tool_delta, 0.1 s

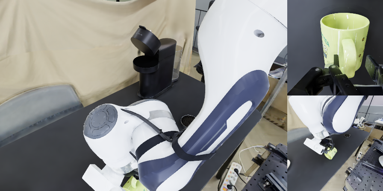R -22 559 273, 16 97 18, -80 2 60, 44. Camera 663, 0 63 78, 100 0 0

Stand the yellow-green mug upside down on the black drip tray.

R498490498498530499540
